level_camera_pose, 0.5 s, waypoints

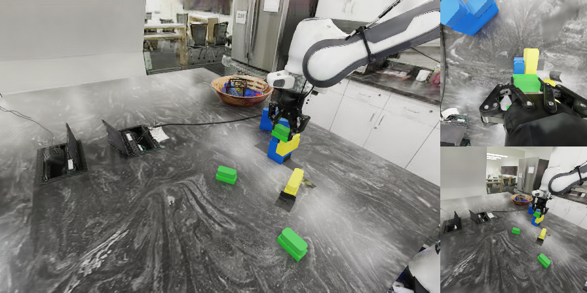R 230 377 618, -3 100 2, 65 3 -76, 63. Camera 488, 2 58 82, 100 -4 0
R558594405497600502565503424063

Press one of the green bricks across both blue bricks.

R558593405500600500565500424023
